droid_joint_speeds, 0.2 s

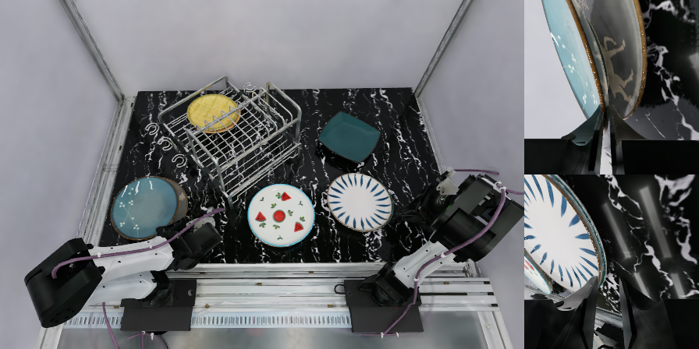R joints -48 99 54 -50 -37 -16, 224 -406 55, 39 45 -80, -42 -69 -59, 19. L joints -53 63 13 -30 -58 4, 175 318 55, 73 44 -52, -37 -39 -84, 5. Camera -169 11 963, 50 1 -86, 0 -100 -1

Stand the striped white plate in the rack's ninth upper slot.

[0.14, 0.01, 0.01, 0.01, 0.00, 0.01, 0.77, 0.02, 0.70, 0.19, 0.18, 0.00, -0.25, 1.00]
